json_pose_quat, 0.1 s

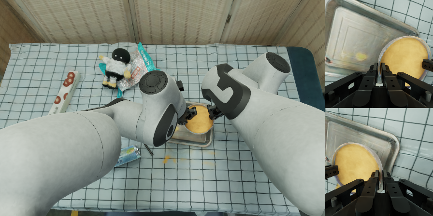R 528 -187 90, -8 28 -96, 20 -94 -29, 7. L 503 -72 92, 4 -27 -96, 21 -94 27, 6. Camera 241 -26 860, 37 4 -93, 5 -100 -2
{"right": {"position": [0.528, -0.187, 0.090], "rotation": [0.145, -0.983, -0.106, 0.026], "gripper": 0.007}, "left": {"position": [0.503, -0.072, 0.092], "rotation": [0.137, 0.985, 0.110, 0.007], "gripper": 0.006}}

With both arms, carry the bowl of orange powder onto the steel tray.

{"right": {"position": [0.531, -0.187, 0.074], "rotation": [0.142, -0.984, -0.104, 0.019], "gripper": 0.000}, "left": {"position": [0.505, -0.070, 0.075], "rotation": [0.139, 0.984, 0.108, 0.014], "gripper": 0.000}}
